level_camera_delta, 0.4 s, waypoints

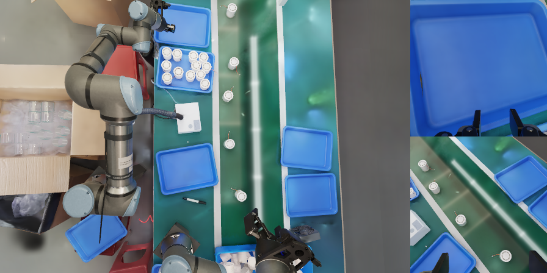R 257 617 -204, 28 87 40, 79 3 -62, 88. L -65 1125 667, 39 88 27, 91 -32 -27, 35. Camera 1242, 12 99 7, 99 -12 0

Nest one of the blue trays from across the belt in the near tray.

L405517605509475473501
